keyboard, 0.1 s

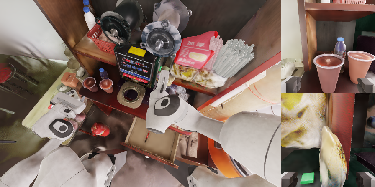R 114 511 326, 20 17 96, -4 99 -16, 78. L -415 685 309, 41 24 88, 91 0 -42, 77. Camera 991, 0 91 42, 100 0 0

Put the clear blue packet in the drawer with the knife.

R> r1
